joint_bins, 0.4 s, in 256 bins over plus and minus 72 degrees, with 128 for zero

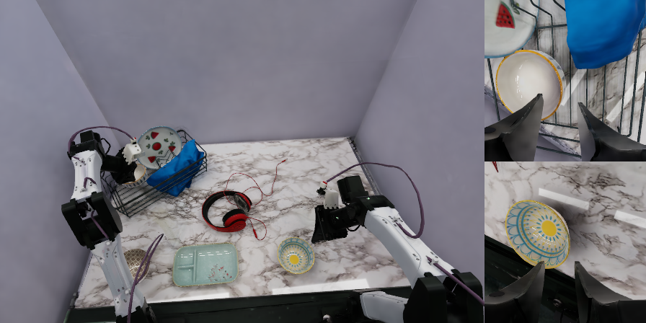R joints 2 70 50 -52 -25 -2, 214 -226 118, 26 44 -86, 20 -90 -40, 34. L joints 21 138 135 -69 37 76, 515 434 129, 45 -45 -77, -83 -52 -18, 36. Camera -119 30 881, 66 -3 -75, -6 -100 -2

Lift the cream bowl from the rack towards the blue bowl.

128 128 128 128 128 128 97 124 133 124 135 121 126 104
